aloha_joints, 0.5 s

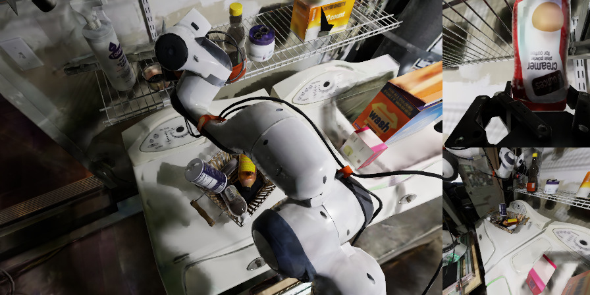R joints -4 27 10 -71 -50 145 54, 869 1 412, 79 -33 -52, 37 93 -3, 67. Camera 196 184 909, 45 -20 -87, -40 -91 0
[-0.063, 0.474, 0.170, -1.246, -0.881, 2.526, 0.950, 0.80]

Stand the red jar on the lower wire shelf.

[0.011, 0.318, 0.037, -1.518, -1.250, 2.716, 1.389, 0.33]
